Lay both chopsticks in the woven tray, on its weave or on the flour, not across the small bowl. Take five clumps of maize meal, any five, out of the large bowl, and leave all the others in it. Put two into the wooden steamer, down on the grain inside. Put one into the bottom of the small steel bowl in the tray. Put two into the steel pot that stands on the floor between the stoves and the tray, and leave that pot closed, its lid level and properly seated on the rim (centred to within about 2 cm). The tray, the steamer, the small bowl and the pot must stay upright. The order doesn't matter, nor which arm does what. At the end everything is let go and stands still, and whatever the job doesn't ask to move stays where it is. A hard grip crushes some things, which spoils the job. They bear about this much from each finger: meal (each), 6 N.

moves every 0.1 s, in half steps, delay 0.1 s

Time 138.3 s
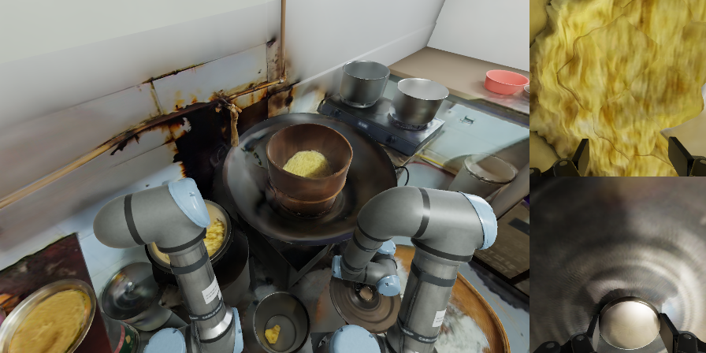C546 R602781344498598479600501492063 L416752408502600492475509596077

hold
L500512500
L500526500
L500542500
L500552498
L500550498
L500544498
L500538498
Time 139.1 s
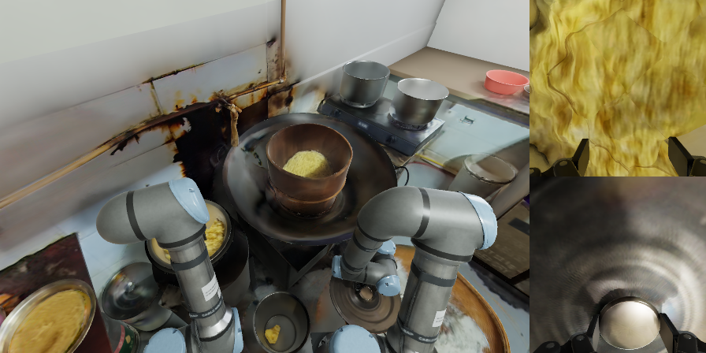C546 R602781344498598479600501492063 L416759408502600492475509596077

L500534500
L500524500
L500516500
L500508500
L500504500
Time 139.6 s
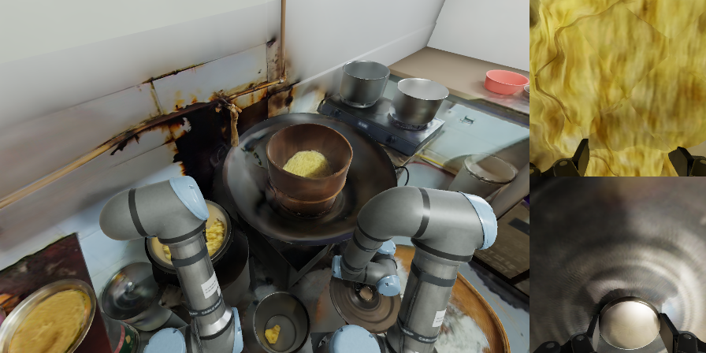C546 R602781344498598479600501492063 L416762408502600492475509596077

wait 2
L502502502500504500500
L501500506500506500500
L503500510500508500500
L503500514500510500500
L503498516500510500500
